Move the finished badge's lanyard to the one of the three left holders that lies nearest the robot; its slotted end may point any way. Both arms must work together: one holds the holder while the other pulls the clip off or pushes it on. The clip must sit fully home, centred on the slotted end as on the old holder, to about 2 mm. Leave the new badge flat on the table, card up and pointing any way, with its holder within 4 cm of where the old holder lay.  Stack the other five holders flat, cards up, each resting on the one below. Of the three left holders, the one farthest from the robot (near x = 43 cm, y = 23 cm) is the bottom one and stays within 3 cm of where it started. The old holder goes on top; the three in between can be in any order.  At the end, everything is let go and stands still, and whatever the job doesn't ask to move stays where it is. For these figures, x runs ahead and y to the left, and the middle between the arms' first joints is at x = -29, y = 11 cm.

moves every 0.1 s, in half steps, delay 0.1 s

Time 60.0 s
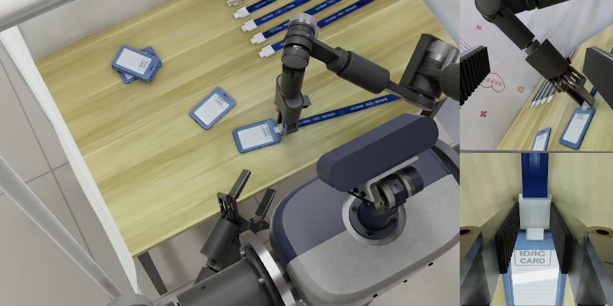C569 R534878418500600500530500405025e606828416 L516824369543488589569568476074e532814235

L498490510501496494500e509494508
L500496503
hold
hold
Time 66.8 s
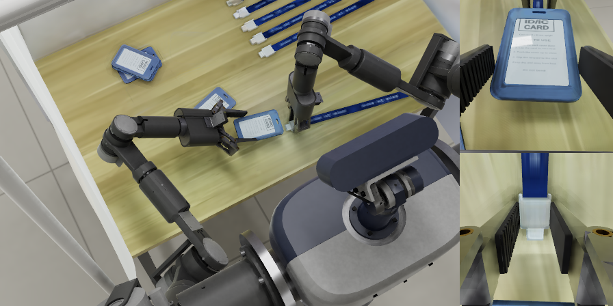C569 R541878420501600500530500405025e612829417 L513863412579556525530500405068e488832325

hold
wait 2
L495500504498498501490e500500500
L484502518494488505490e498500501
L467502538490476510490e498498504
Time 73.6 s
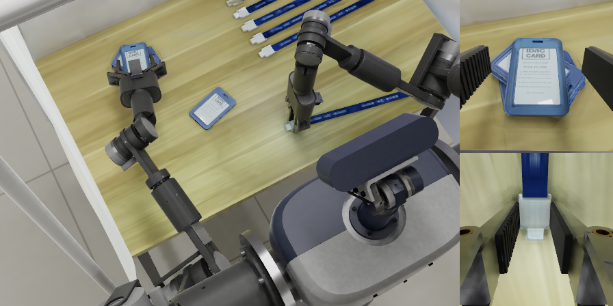C569 R541878420501600500530500405025e612829417 L443864457484558579598502519073e492834319

L559528477480534504500e491494515
L575530469475544505500e490492519
L586524460475552505500e489490522
L593514449478558502500e489488522
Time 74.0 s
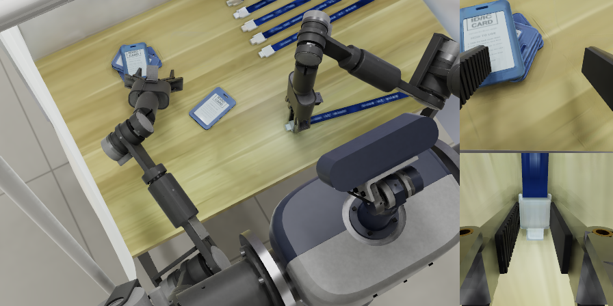C569 R541878420501600500530500405025e612829417 L459870450506572569599506485073e490833322

L594504441483560501500e489488522
L590494439487558500500e488490520
L581486438490554498500e490490519
L565482444495548497500e491490518
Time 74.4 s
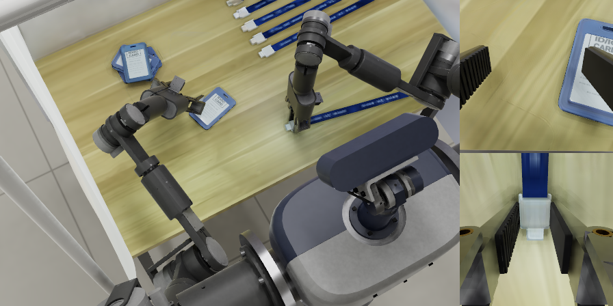C569 R541878420501600500530500405025e612829417 L479871436533579552583502444073e488831326

L547484456497536497500e493492514
L525488474499520498500e495496507
L508494491500508500500e497498503
hold
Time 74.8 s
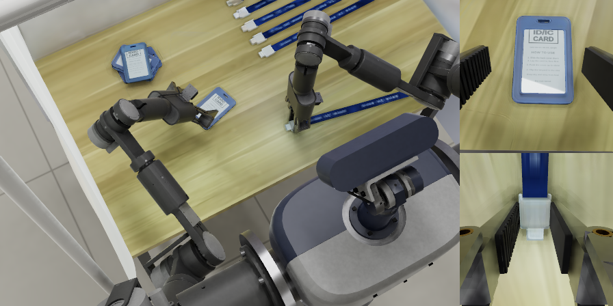C569 R541878420501600500530500405025e612829417 L485869430543579544571500430073e487830327

hold
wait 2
L503520497e505504493
L508558494e512512480
L510568490e512514477
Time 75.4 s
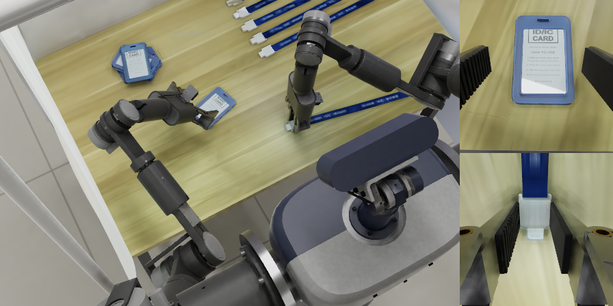C569 R541878420501600500530500405025e612829417 L486873430543579544571501430073e488831326

L508538491e507508486
L503510495
hold
hold
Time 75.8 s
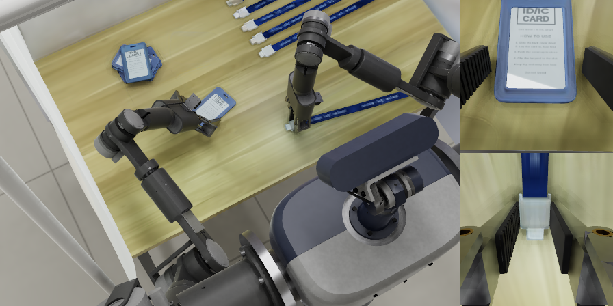C569 R541878420501600500530500405025e612829417 L487878429543579544571500430073e489832324

hold
L500504500e498500501
L500512503e500500500
L500514503e500500500
L500508500e500500500
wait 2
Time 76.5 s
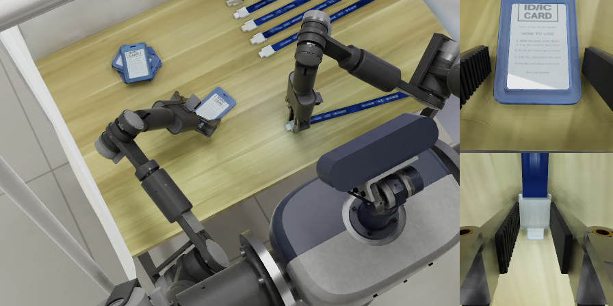C569 R541878420501600500530500405025e612829417 L487880429543579544571500430073e489832324

hold
hold
L500502500e500500500
L502504499e500500500
L500504500e500500500
Le500500500
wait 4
L502502499500500500485
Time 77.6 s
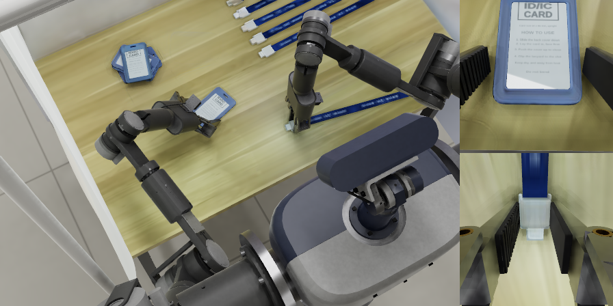C569 R541878420501600500530500405025e612829417 L487880429543579544571500430074e489832324

L502502499500500500485
L500500500500500500487
L504500499500502500492
L503498497500502500492
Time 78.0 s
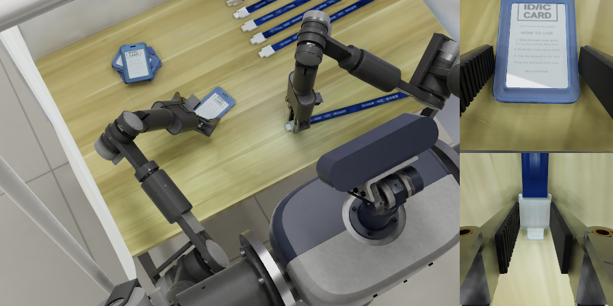C569 R541878420501600500530500405025e612829417 L486879429543578544571500430068e489832324

L499500498500500500492
hold
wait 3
L498476501e498496507
L500434500e493490516
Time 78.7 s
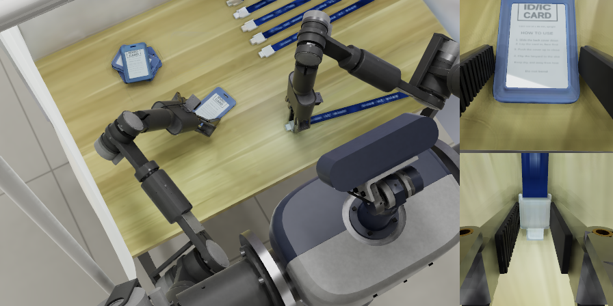C569 R541878420501600500530500405025e612829417 L487879428544579543571499430068e489832324

L500422503e490490519
L497456505e493494511
L498488504
hold
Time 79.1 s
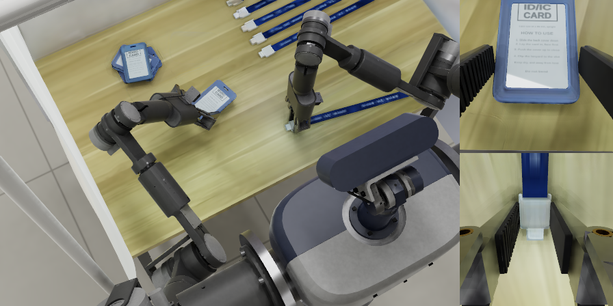C569 R541878420501600500530500405025e612829417 L487869429544579544571500430068e488831326

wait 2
L538506484500518503490e502500499
L617520440500558503490e505504496
L664528401500586500490e506504495
L629524409499572498490e505504496
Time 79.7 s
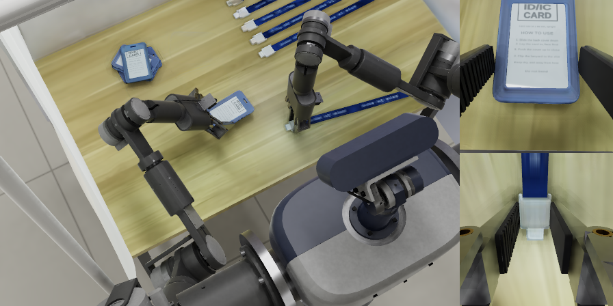C569 R541878420501600500530500405025e612829417 L506872418555579526541501409068e488831326

L555512457499532498490e500500500
L509504492
hold
hold
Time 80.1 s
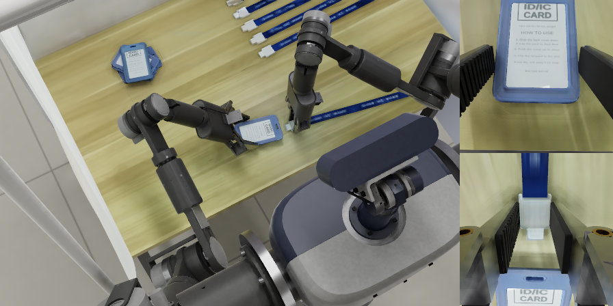C569 R541878420501600500530500405025e612829417 L514874412559579517527500404068e489832325

hold
L500512500e503502497
L500536500e505504491
L502542499e507506489
L502524496e503504495
L502506499
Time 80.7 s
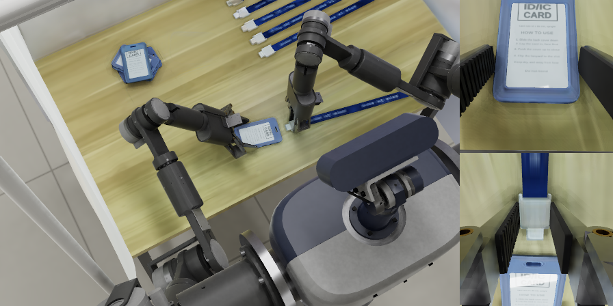C569 R541878420501600500530500405025e612829417 L514879412559579517527500404067e489832324

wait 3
R493502498e496500498
R482502494e486498496
R479500494e483498496
R487500497e490498498
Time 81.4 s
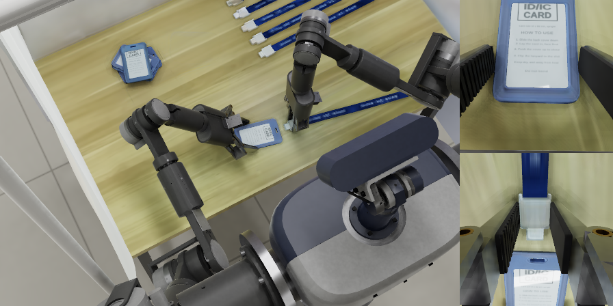C569 R539878420501600500530500405025e611829417 L514879412559579517527500404067e490832324

R496500498
hold
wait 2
R495498497
R491498495
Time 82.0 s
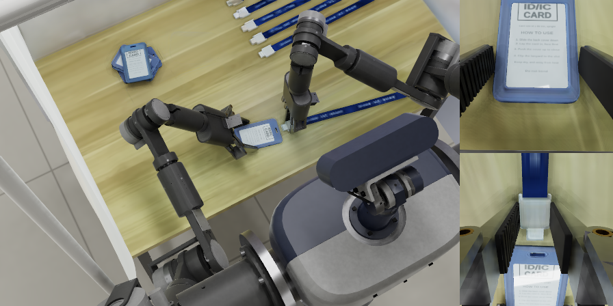C569 R538878419501600500530500405025e609829416 L514879412559579517527500404067e490832324

R489498493
R491498495
R495498497e490510482
R495500497e491510479
